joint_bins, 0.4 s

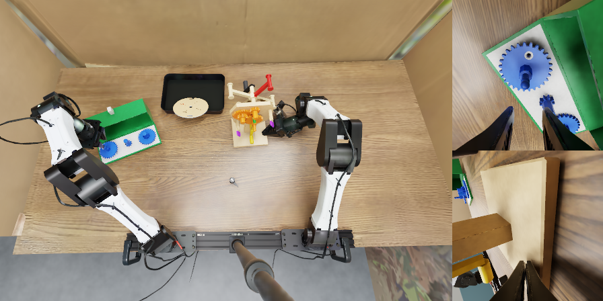R joints -1 138 96 -61 -56 -11, 407 -119 24, -9 83 -55, 0 -55 -83, 0. L joints 36 127 113 -78 2 -49, 347 496 103, 1 -5 -100, 99 -11 2, 27. Camera 33 34 893, 33 1 -94, -1 -100 -1

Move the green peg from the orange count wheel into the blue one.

128 128 128 128 128 128 0 128 128 120 135 128 128 79
